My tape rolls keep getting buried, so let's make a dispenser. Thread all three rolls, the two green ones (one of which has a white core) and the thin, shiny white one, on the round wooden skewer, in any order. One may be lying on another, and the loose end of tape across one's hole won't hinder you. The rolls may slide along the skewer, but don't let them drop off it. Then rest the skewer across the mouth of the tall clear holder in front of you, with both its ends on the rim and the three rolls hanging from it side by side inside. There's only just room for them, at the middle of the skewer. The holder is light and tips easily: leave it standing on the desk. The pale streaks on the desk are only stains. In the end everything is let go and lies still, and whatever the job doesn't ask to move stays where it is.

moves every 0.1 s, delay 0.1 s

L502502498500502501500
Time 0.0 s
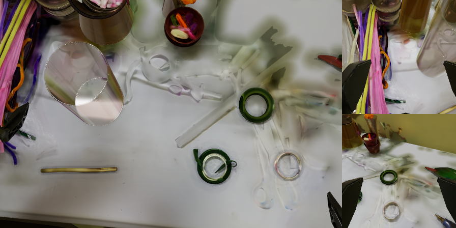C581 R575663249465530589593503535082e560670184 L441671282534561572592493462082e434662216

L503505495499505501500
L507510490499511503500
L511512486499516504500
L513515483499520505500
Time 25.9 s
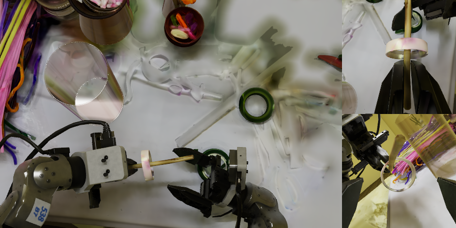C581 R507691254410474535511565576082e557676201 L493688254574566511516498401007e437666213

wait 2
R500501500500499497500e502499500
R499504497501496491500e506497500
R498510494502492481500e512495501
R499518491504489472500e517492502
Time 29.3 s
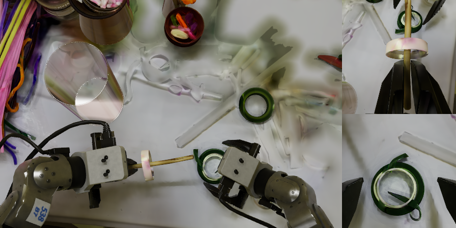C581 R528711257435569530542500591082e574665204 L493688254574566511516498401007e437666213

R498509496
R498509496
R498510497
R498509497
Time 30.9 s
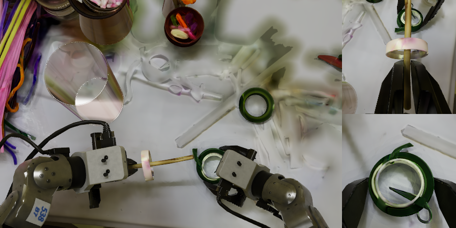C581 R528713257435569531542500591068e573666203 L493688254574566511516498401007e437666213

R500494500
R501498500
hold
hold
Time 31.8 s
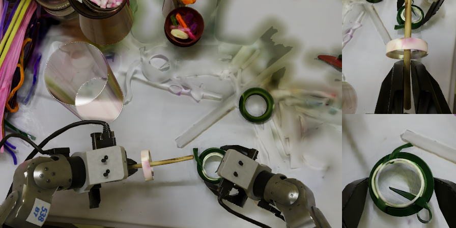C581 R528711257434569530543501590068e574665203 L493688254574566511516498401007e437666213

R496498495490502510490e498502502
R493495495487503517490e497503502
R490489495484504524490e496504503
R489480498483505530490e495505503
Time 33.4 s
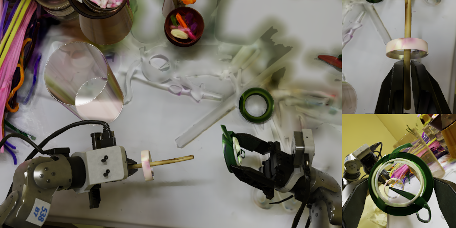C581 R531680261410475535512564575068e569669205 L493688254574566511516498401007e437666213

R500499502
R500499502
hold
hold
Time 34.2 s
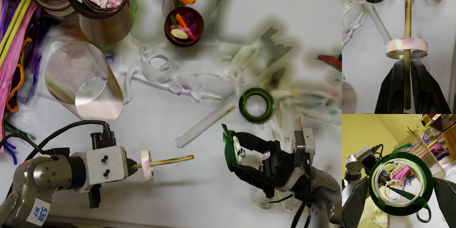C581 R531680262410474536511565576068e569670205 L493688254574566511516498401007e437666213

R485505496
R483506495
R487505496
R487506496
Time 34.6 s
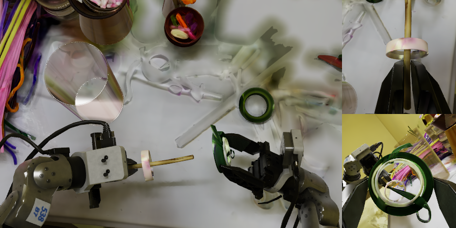C581 R527681261411473536511565576068e567671204 L493688254574566511516498401007e437666213

R485506496
R483507495
R484506494
R484506494
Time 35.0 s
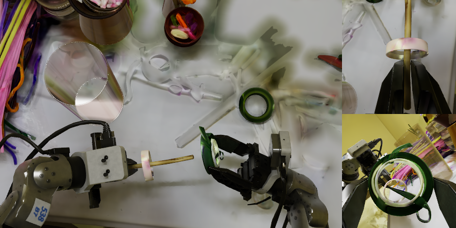C581 R522682261411473536511565576068e565673204 L493688254574566511516498401007e437666213

R482506494
R481507495
R481507494
R485506495
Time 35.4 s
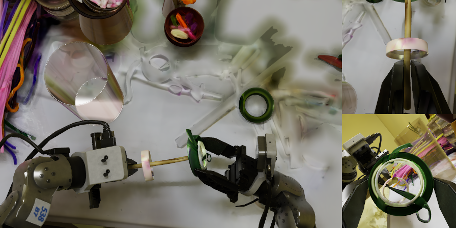C581 R517684260411473536511565576068e562674203 L493688254574566511516498401007e437666213

R485506495
R484506494
R481506494
R481507494
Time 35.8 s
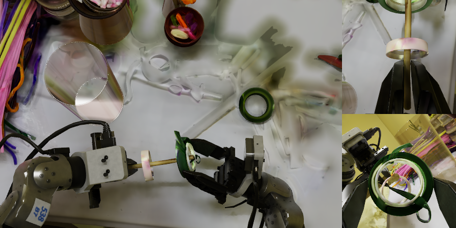C581 R512685259411473536511564576068e559675203 L493688254574566511516498401007e437666213

R482507494
R482507494
R482507493
R481507493
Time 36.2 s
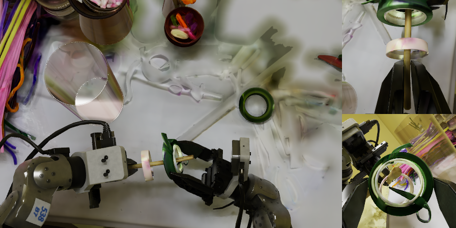C581 R507687258411473536511564576068e556676202 L493688254574566511516498401007e437666213

R485506494
R485506494
R484506494
R486504495
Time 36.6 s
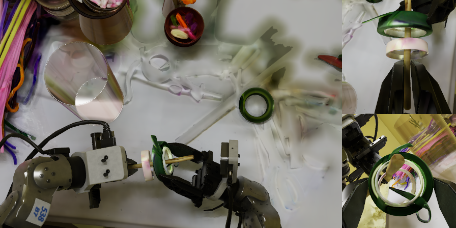C581 R502689258411474536512565575068e554677202 L493688254574566511516498401007e437666213

R489503495
R490502495
R492502496500499499515
R493502496500499499515
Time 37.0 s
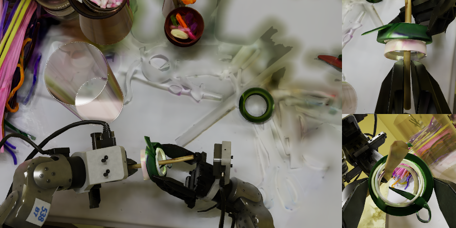C581 R500689257411474537512565575069e552677202 L493688254574566511516498401007e437666213

R495501496500499499513
R495500496
R495500496
R495500495
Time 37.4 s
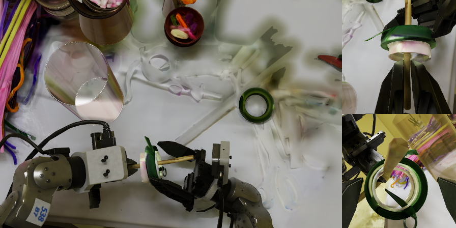C581 R499690257411475537513565575082e552677202 L493688254574566511516498401007e437666213

R497500496
R501500498
R506500501
R509499501
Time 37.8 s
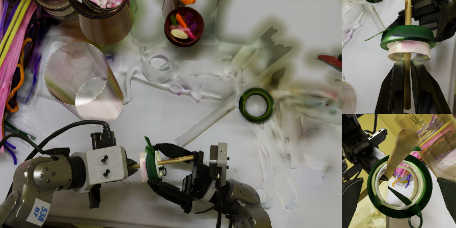C581 R499690256410475536512565575082e552677202 L493688254574566511516498401007e437666213

R511500501
R510499501
R509499501
R509499501
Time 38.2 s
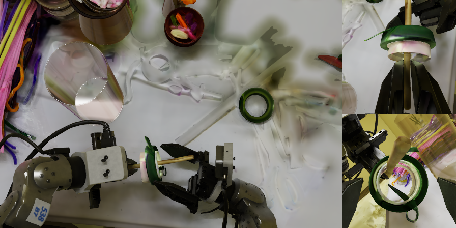C581 R501690256410475536512564576082e553677202 L493688254574566511516498401007e437666213

R509499501
R508499500
R508499500
R507499501
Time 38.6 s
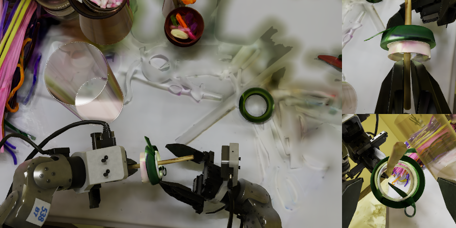C581 R504690256410475536512564576082e555677201 L493688254574566511516498401007e437666213

R507500501
R507500500
R508500500
R508500500
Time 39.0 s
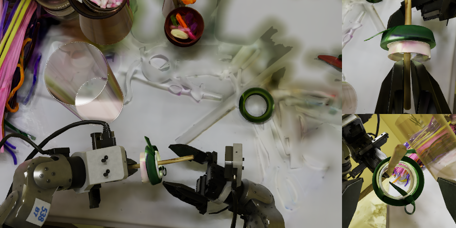C581 R505689256410475535512564576082e555676201 L493688254574566511516498401007e437666213

R508500501
R508500500
R508500500
R506500501
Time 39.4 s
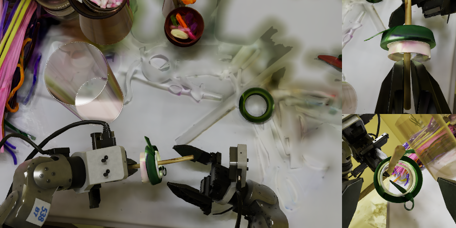C581 R507689255410475535512564576082e556676201 L493688254574566511516498401007e437666213

R504500501
R503500501
R503500501
R503500501
R502500501
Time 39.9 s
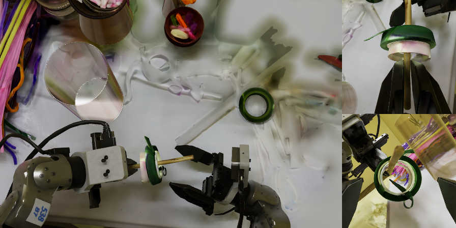C581 R508689256410475536512564576082e557676201 L493688254574566511516498401007e437666213

hold
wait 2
R501505502501498496500e502500504
R504515507502495486500e507498512
R511530515504492471500e514495523
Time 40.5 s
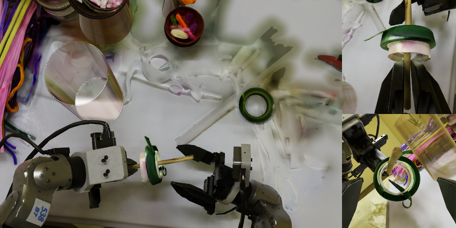C581 R508690256409477535513564576082e558676202 L493688254574566511516498401007e437666213

R523541527507492458500e519490532
R541546541509495448500e522485538
R560541553511499443500e522480540
R576529561513504443500e520476538
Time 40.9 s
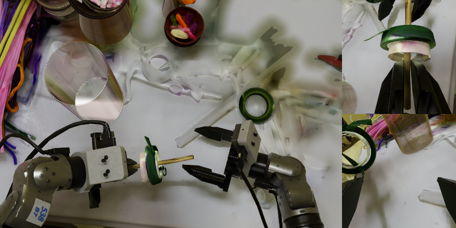C581 R518703266406522526533545583082e564672213 L493688254574566511516498401007e437666213

R581513563514508448500e516475533
R575499555513510458500e512478526
R554493539509508472500e508484517
R530494521505505486500e504491509
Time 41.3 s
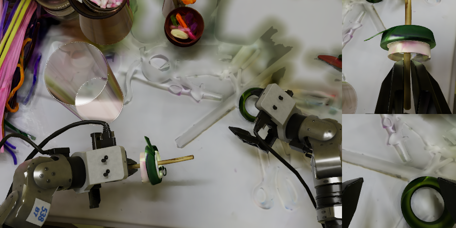C581 R543707284434565537554508584082e570665223 L493688254574566511516498401007e437666213

R513496511503503494500
R506496507502502498500
R504495506
R504495506
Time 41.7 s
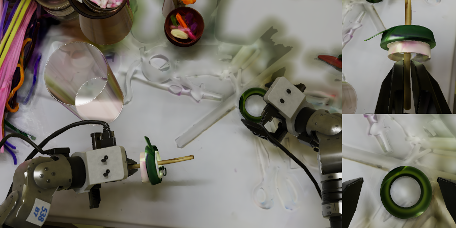C581 R547707287440570539557503582082e571663225 L493688254574566511516498401007e437666213

R504495506
R503495506
R502497504
R501498502
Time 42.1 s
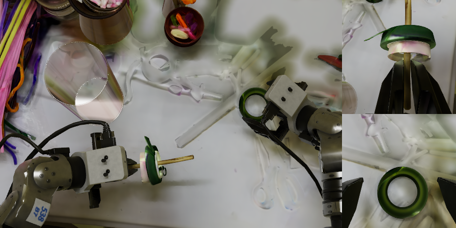C581 R548706288441570540557502582082e571663225 L493688254574566511516498401007e437666213

hold
hold
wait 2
R501505500
R502509499
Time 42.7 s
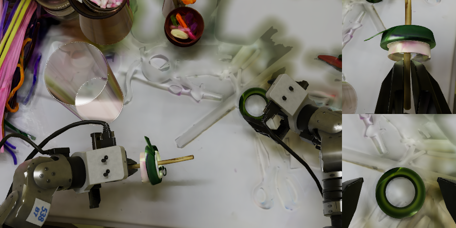C581 R548706288441569541558501582082e571663225 L493688254574566511516498401007e437666213

R502514498
R500515498
R499516498
R499514499
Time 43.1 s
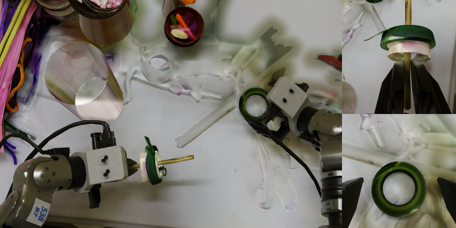C581 R549710288441569541558501581082e570663226 L493688254574566511516498401007e437666213

R499511498
R499510498
R498510498
R497510499
